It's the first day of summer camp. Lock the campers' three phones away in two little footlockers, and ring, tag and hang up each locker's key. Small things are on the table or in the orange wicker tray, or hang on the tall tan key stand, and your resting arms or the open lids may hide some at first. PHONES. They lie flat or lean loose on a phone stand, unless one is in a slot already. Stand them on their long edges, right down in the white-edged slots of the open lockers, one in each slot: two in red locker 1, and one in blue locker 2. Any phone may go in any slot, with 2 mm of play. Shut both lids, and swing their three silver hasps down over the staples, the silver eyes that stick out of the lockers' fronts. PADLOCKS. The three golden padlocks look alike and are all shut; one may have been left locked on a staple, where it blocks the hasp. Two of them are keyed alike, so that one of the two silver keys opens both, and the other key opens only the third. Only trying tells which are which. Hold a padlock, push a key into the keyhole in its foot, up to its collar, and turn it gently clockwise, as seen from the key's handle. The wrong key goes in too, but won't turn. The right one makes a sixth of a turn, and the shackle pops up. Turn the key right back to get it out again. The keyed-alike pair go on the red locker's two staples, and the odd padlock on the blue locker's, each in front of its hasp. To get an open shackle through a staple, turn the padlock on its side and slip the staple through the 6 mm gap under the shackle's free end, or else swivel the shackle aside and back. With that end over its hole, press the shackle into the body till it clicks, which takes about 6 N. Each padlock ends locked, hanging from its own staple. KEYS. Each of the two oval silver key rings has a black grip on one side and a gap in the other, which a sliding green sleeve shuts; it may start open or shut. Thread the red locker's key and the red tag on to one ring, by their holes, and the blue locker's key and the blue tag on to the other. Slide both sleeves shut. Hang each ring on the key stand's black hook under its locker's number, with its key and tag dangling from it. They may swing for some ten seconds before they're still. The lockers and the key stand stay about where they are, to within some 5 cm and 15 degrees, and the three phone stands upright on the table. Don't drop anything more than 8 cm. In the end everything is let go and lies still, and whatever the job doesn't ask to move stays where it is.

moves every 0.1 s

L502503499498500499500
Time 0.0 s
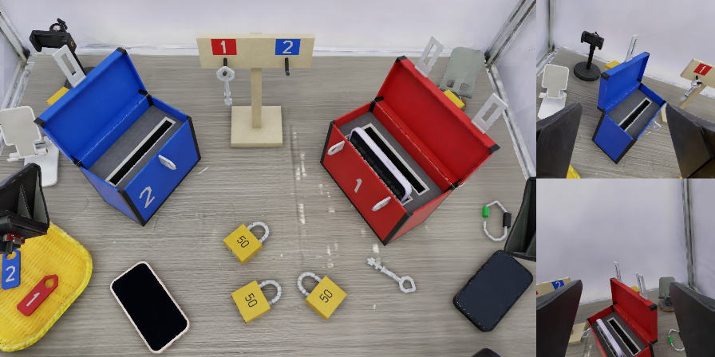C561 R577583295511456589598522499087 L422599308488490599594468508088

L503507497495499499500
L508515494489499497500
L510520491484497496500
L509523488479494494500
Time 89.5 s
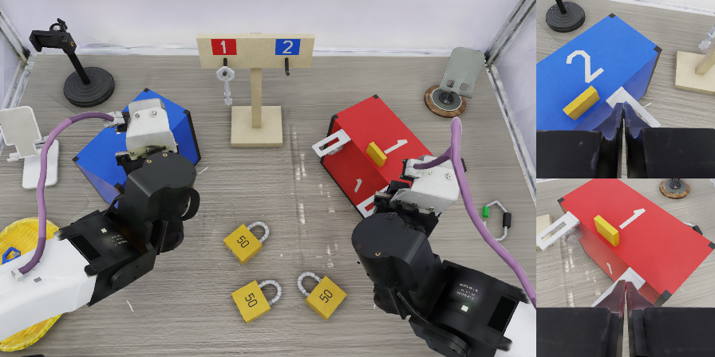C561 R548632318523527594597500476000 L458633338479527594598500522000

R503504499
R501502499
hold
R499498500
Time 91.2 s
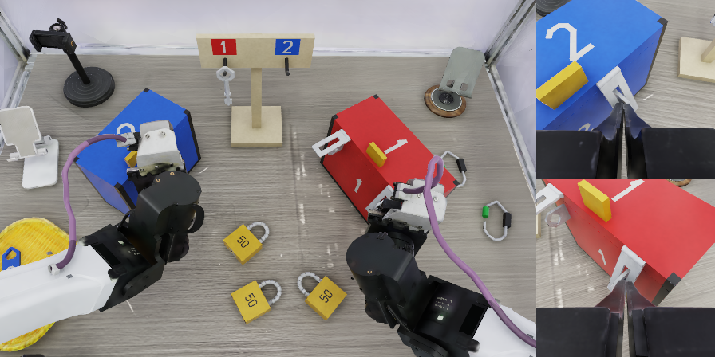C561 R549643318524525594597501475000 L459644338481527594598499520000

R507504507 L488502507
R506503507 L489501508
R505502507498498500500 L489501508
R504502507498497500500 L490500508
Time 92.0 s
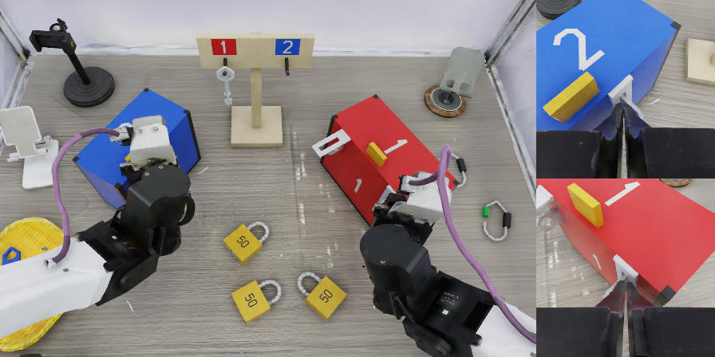C561 R551644320523526594597500476000 L456645340480528594598501520000

R503501502 L496499504
R502501502 L496499504
R502501502 L496498503
R502501502 L498498502
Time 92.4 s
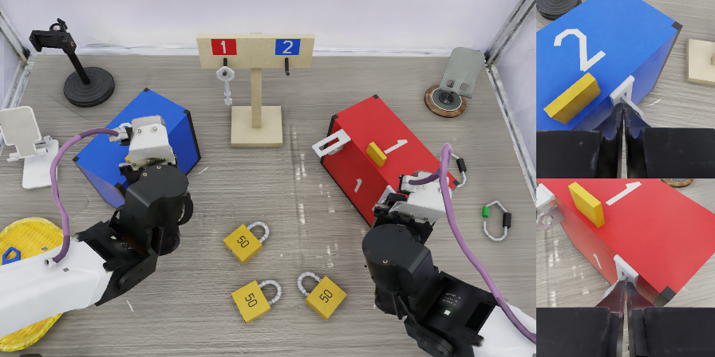C561 R551644320522526594597500478000 L456645341481528594598501520000

R502501502 L497498502
R502501502 L497498502
R498497498 L501494499
R494494494 L505491496501498499500
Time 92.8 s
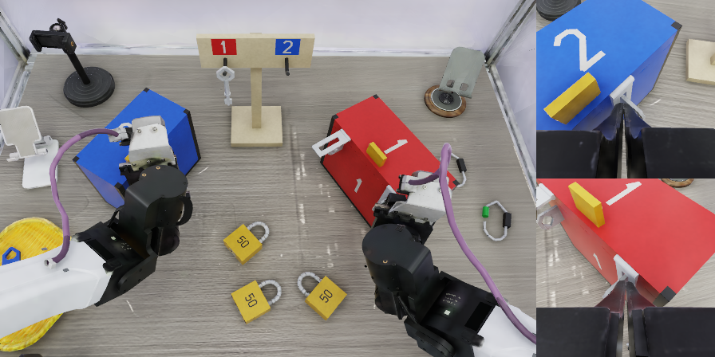C561 R551644320522527594597499478000 L456645341481528594598501520000

R491482491500502500500 L509481492
R489469487 L513472488
R489455492501503502500 L511458488501497500500
R495451495501503502500 L507449490502497499500
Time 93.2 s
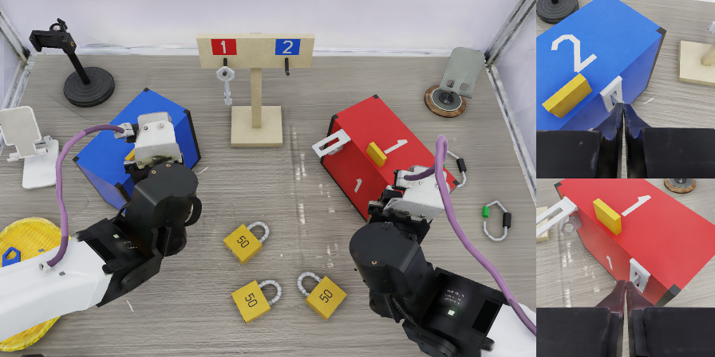C561 R547636319521526594598501478000 L459639339481527594598500519000

R496466509500504500500 L500456493501497499500
R490479521499503498500 L495471492499496501500
R484490532498502497500 L494489491497497503500
R479493539 L495496492497497503500
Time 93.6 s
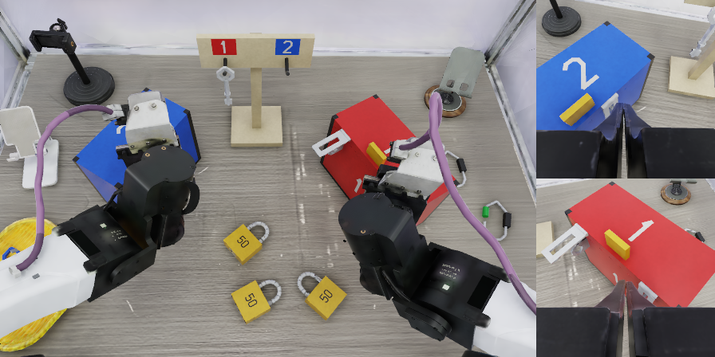C561 R545631324526527593597498474000 L460630339480526595598498521000

R477490536 L496496493498498502500
R473485537503497504500 L498493494
R472485536503497504500 L498492495
R473487535502497504500 L498491495
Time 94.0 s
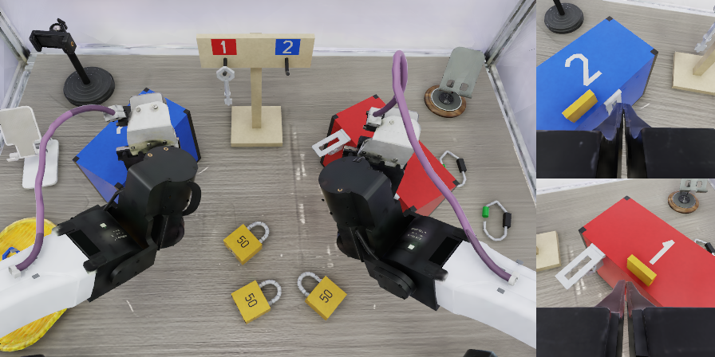C561 R540630334526527593596497473000 L459631338480527594598500521000

R477488528502497503500 L499491496
R481492523502497503500 L499493497
R483495519502497503500 L499497498
R484497518501497503500
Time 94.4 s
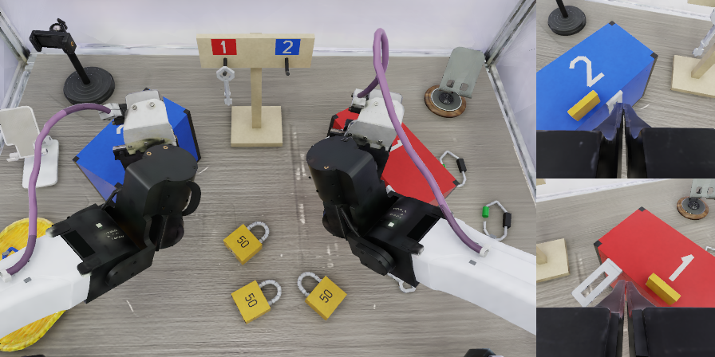C561 R536630340526527593596498474000 L459629338478527594597500522000

R485497517501498503500
R486495515502498503500
R487497512502498503500
R489499509502498502500
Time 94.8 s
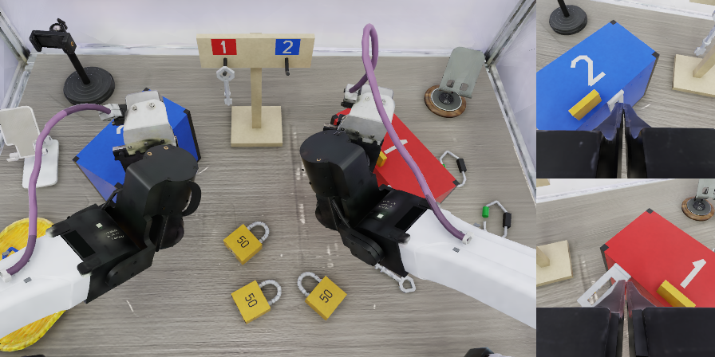C561 R534631343526527593597498474000 L459629337478527594597500523000

R491501507501498502500
R492501506501498502500
R493502504
R493502504
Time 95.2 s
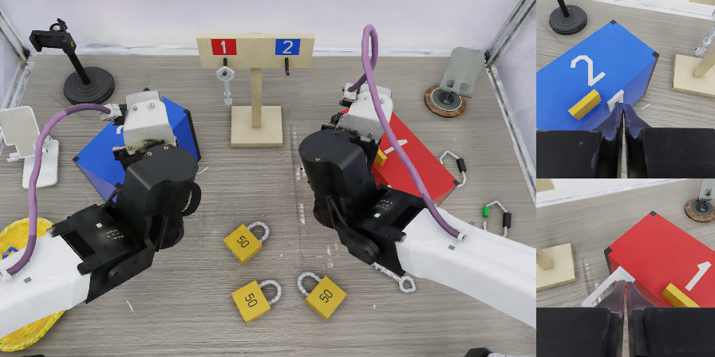C561 R534631344525525593597500474000 L459629337478527594597500523000

R494503503
R494503502
R495503502
R495504502
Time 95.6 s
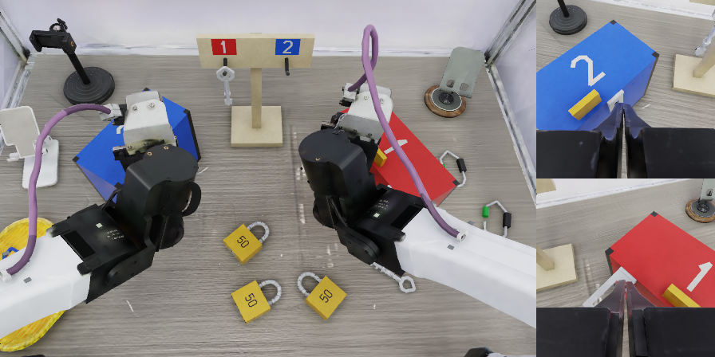C561 R533631344525525593597500474000 L459629337478527594597500523000

R495503502
R496502502
R497499501
R498497501
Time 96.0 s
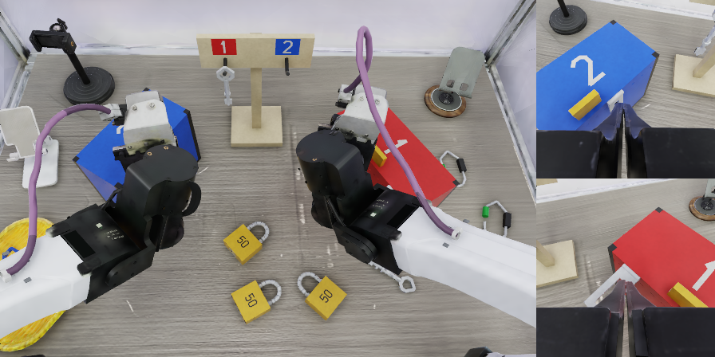C561 R532632344524527593597499476000 L459629337478527594597500523000

R499496501
R499496501
R499496501
R499496501
R499496501
R500498500
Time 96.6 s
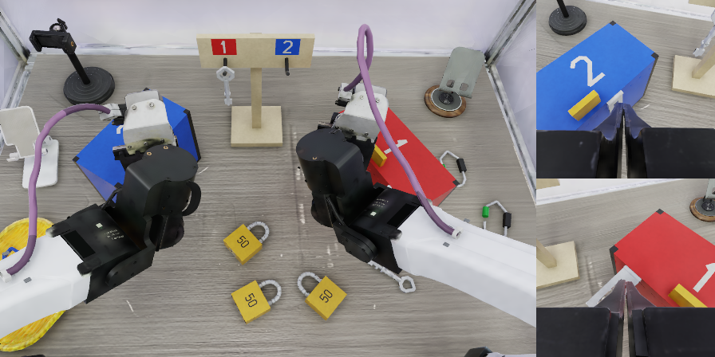C561 R532632345523526594597500476000 L459629338478526594597499523000

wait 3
R500505500
R500511500
R500519500
R500528499
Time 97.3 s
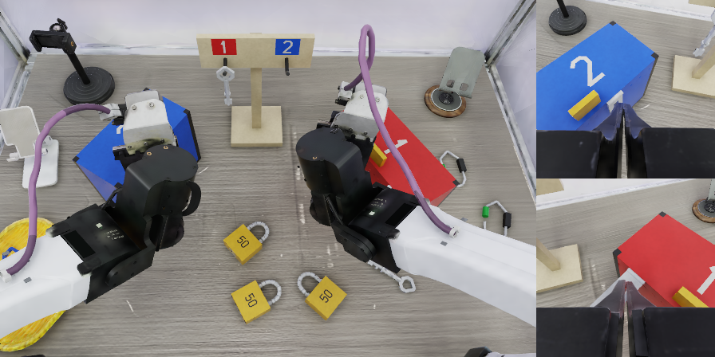C561 R531632346523525594597502476000 L459629338478526594597499523000

R501537498
R502537498
R501527498
R505523499
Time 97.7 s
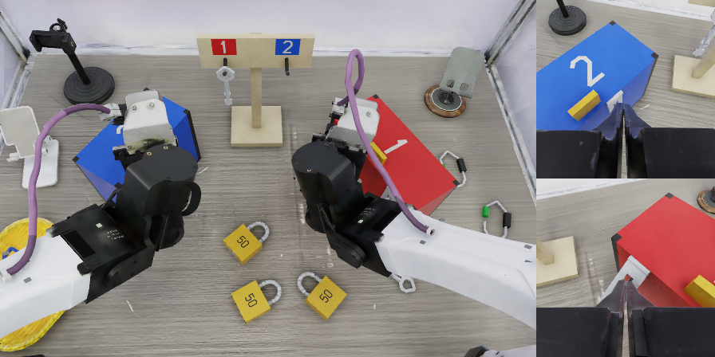C561 R531640346523525594597502476000 L459629338478527594597499523000

R508520500
R509519499
R511518501497499498500
R511516501497499497500
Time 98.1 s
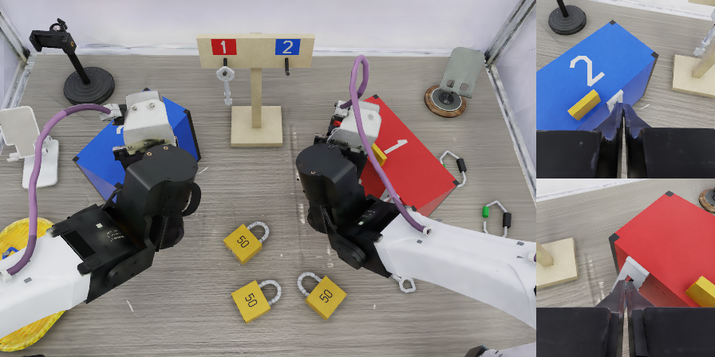C561 R532641347523524594597503476000 L459629338478527594597499522000

R512515502497499497500
R511515500497500497500
R512515501497500497500
R513515501497500496500
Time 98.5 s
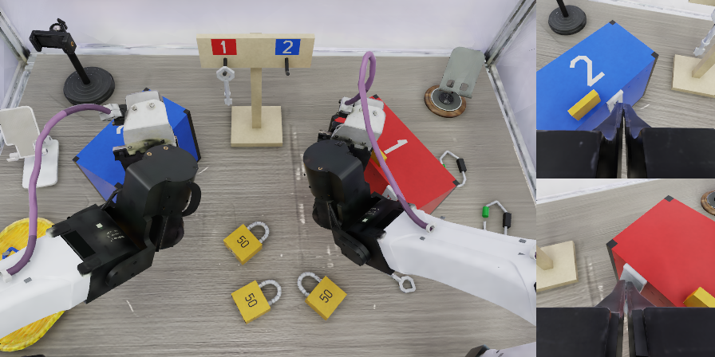C561 R533641349522524595597504477000 L459629338478527594597499522000

R513515500497501496500
R512515499496501496500
R511515497496501496500
R510515496496501496500
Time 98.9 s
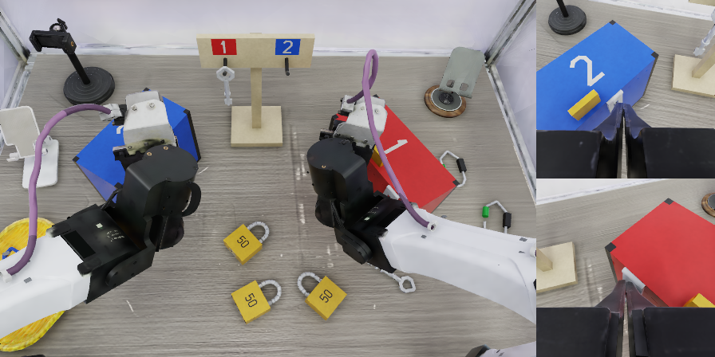C561 R533641349521524595597504478000 L459629338478527594597499522000

R511516496496502496500
R511515496496502496500
R510515496496502496500
R510515496496502496500
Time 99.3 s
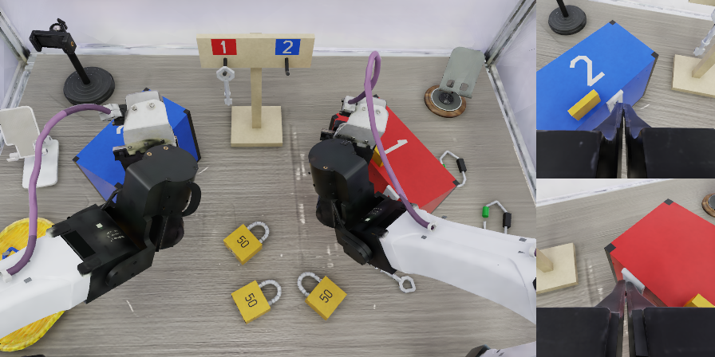C561 R534641350521523595597505478000 L459629338478527594597499522000

R509515496496501496500
R509515496495501496500
R509514496495501495500
R508515496494501495500
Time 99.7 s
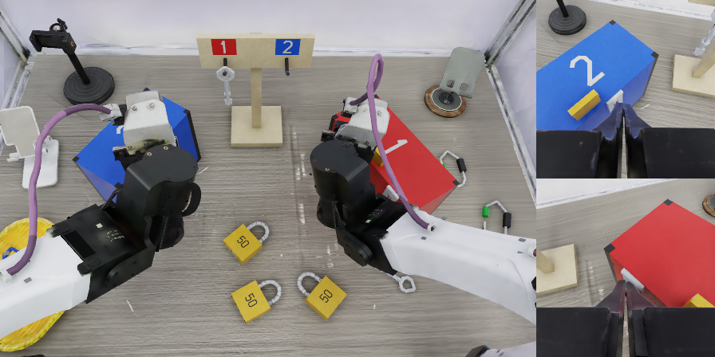C561 R534641350520522595597506478000 L459629338478527594597500522000

R508515496494501495500
R505512493494502495500 L502502498498502501540
R502509490494502495500 L504504495496503502540
R497498485495502495500 L509508488491507505540
R492486482495502495500 L512511483486511507540
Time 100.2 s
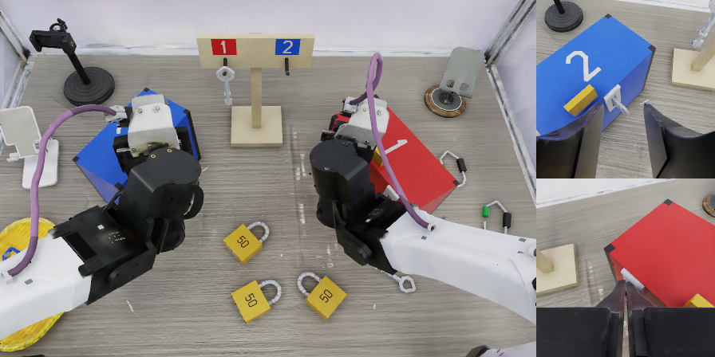C561 R534641349521523595597504477000 L461631336481530594598503518048

R494472479495501495530 L514511480484513508537
R496458480495499497530 L515507480483513507523
R495452485498498501526 L513503482486511505500
R499441486500495503500 L512503482486510505500
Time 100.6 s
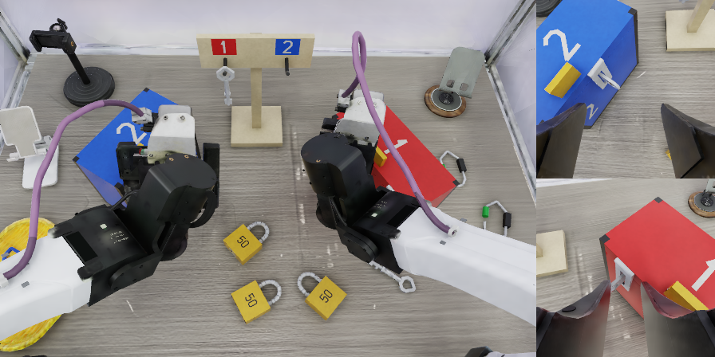C561 R535635345523530593597494478029 L465635330490543590599512505078

R502441483499492503500 L511506482486510505500
R503445480497489502500 L511505483486509505500
R503445477495485501500 L512507482485510506500
R505447476494482500500 L513509481484511507500
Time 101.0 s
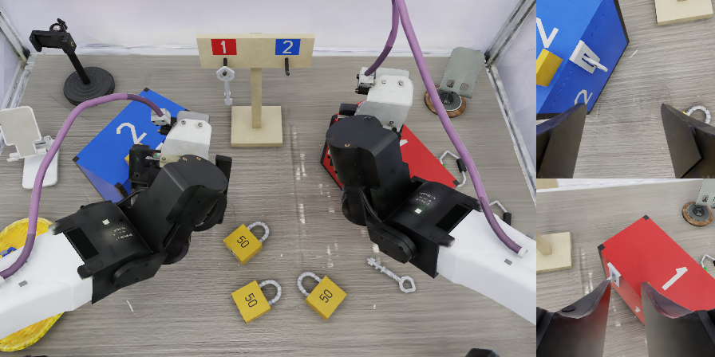C561 R538622340516533593599493485029 L469637326497554584598517493078

R505456476493482499500 L511508482485510506500
R507459471491479499500 L512509479483512507500
R508462467490476498500 L514510477482513508500
R503470473492479499500 L511506482486510507500
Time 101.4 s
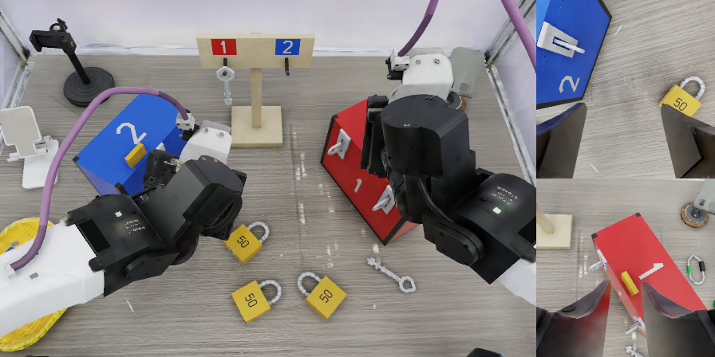C561 R544613333504542591599489500029 L473641320502566575596520480078

R504474470492478499500 L511508480485512508500
R503480468491475499500 L510509478483513509500
R507488464489473499500 L514509475481515510500
R509489460490471499500 L516510473480517510500
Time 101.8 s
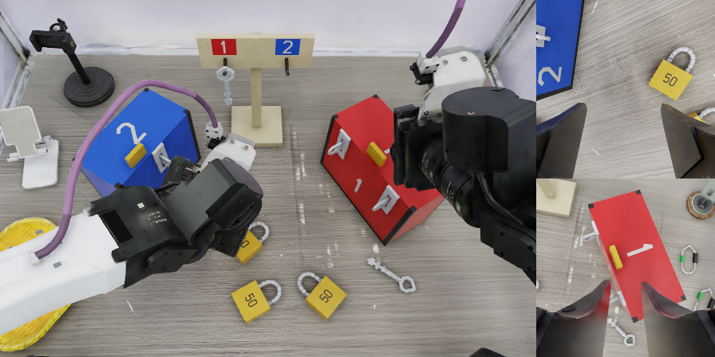C561 R550613325492554584597487518029 L478644315506577564591522465078

R506497459490470500500 L515512471479517511500
R504505459490468500500 L513512471479517511500
R497503469493474501500 L508507478484513508500
R495512470494475501500 L506505479485512508500
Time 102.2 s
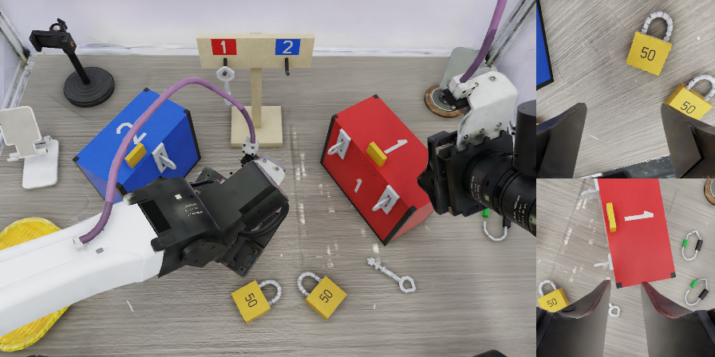C561 R558615317479564574592488537029 L483649308507587548583521449078

R494520471494475500500 L506504479485512507500
R496524472494476500500 L508502481486511507500
R499525474495478500500 L509505480485512507500
R497525475497477501500 L507505479485512508500
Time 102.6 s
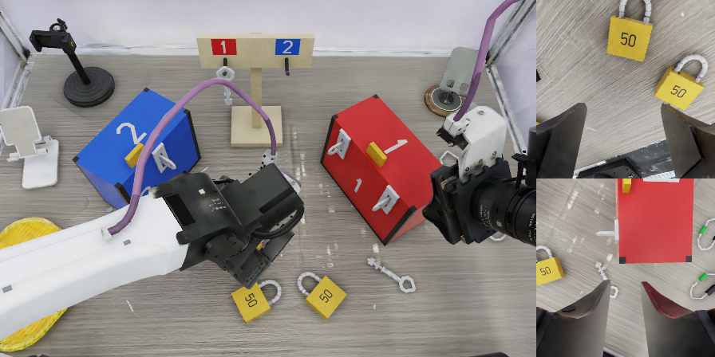C561 R561626309470572563585491551029 L486652303507593536577518438078

R497528476497477501500 L507504480485512508500
R497529477497478502500 L507504479485512508500
R496529480498478502500 L507504479485512508500
R496530481498478502500 L506504478485512508500
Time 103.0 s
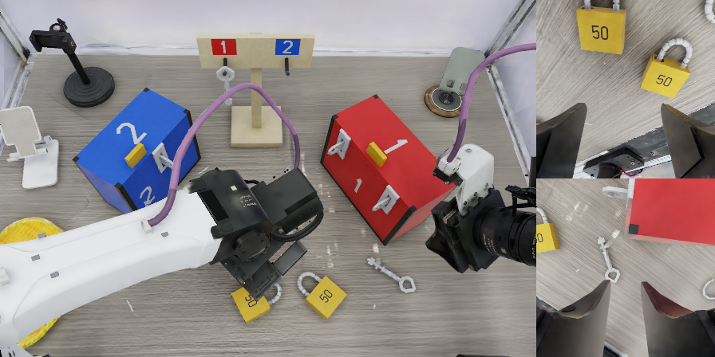C561 R565637303464577553578495562029 L490654299504597525570515430078

R493517487501482502500 L503501483488510506500
R492517488501483502500 L502500483488510506500
R493521489501484503500 L502500482487510506500
R496531487499484503500 L506501481486511507500
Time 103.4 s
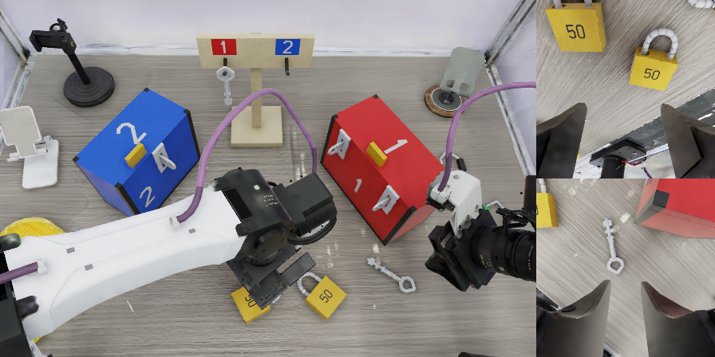C561 R567648298459580543570497571029 L493657295501599513562510422078

R495521491500487503500 L503501483488509506500
R493520495502487503500 L501503483488509507500
R491517499504487503500 L499502484489508506500
R492521499503488503500 L501502485489508506500
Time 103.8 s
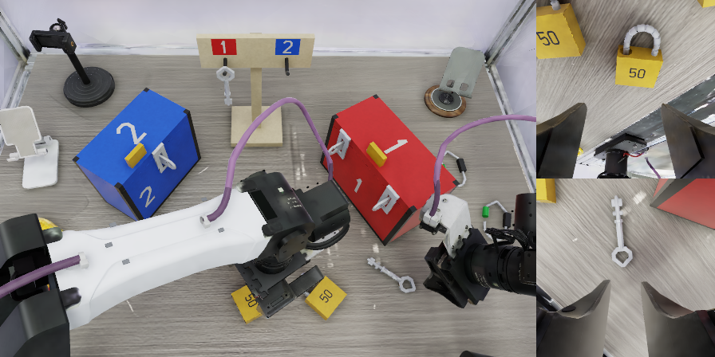C561 R568657294456582536564500576029 L495659292498600505556506418078

R493516502503490503500 L500502486490507505500
R490510508505492503500 L499503488492506504500
R488506511506494504500 L497504490494504504500
R487505511506495504500 L496505492495503503500
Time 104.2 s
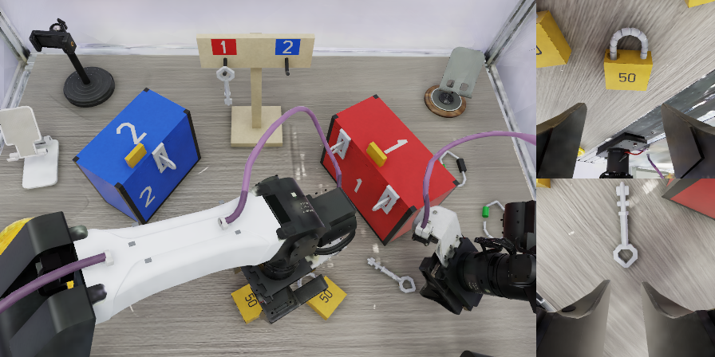C561 R569664292455584532561502579029 L497662290496600500552502415078

R487504511506495504500 L496506493495503503500
R486502511505495504500 L495506493495503503500
R486499510505496504500 L495506493496502503500
R486498510505496504500 L494507494496502503500
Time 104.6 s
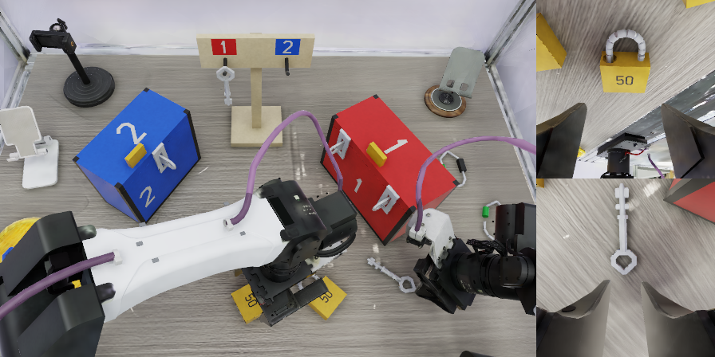C561 R568668294455583532559501581029 L497663289495600498551501414078

R485499510504497504500 L494508494497502503500
R485499510504498505500 L495509495497502503500
R486498509503499505500 L495507495497501502500
R489495508503499504500 L495504496497501502500
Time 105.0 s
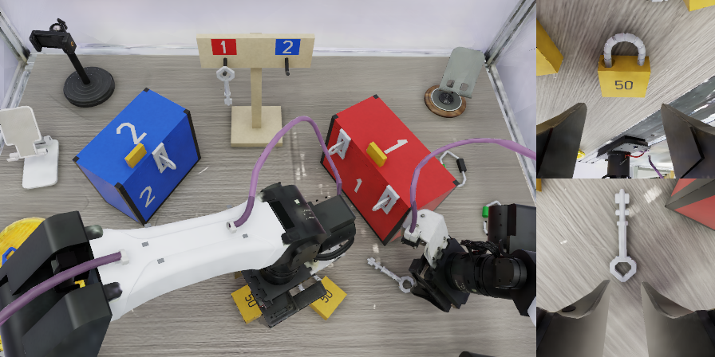C561 R567669295454583532558500582029 L496666289495600498551501414078

R489493507503499504500 L495502496497501502500
R489493506503499504500 L496500496497501502500
R490493505502499504500 L495500496497501502500
R490493505502499504500 L495500496497501502500
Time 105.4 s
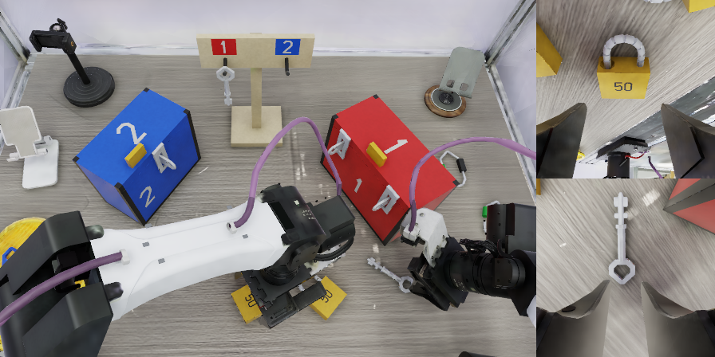C561 R566669295454583533558500582029 L496666289495600498550500414078

R491494504502499504500 L495500496497501502500
R493494504502499503500 L495500497498501503500
R495494504502499503500 L496500497498501502500
R497495503 L496499498
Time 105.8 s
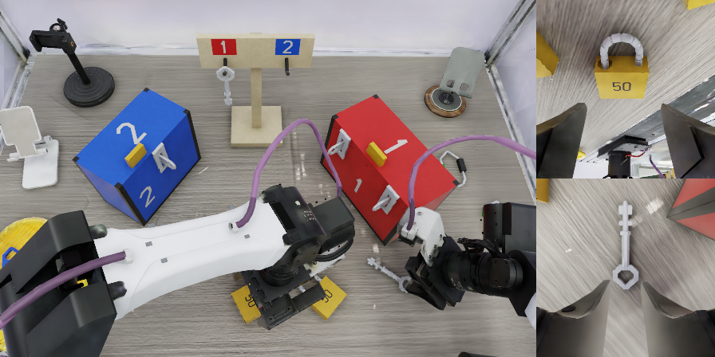C561 R564669295452581532557502582029 L496666288494600496549499413078

R499496503 L498498499
R500496503 L499498500
R501497503
R502497503
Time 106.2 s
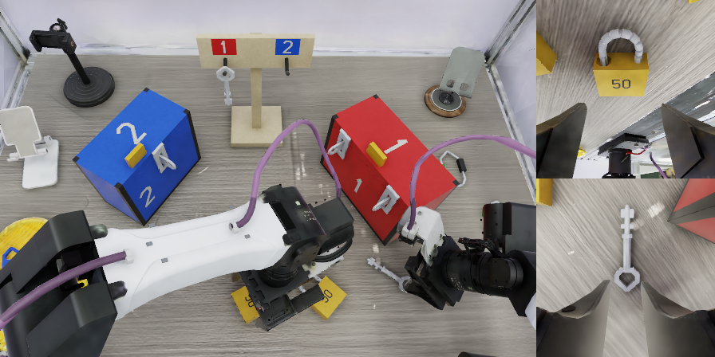C561 R564668295450581533557502582029 L495666287493600495549499413078

R502498503
R501498502
L501499501
L501499501
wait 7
R498505501 L501504500
R495509502 L500510500
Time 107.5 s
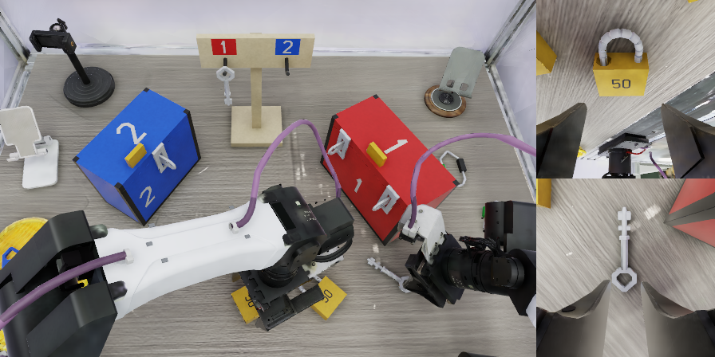C561 R564668296451580534557500582029 L495666287493600495549499413078

R493513504 L499515499
R491517502 L497520499
R492522499497502499500 L497520499
R494522497497503499500 L499519500
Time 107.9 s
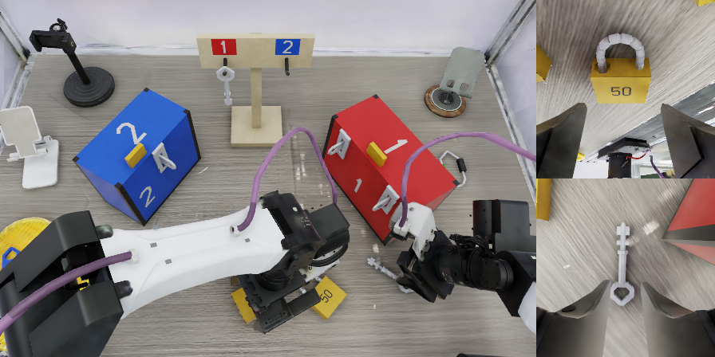C561 R561669299449579535555499584029 L494670287493600495549499413078

R496520498497503499500 L500518500501500500500
R499517498497503499500 L500514500
R499517498497503498500 L499515500
R499517496497502498500 L498516500
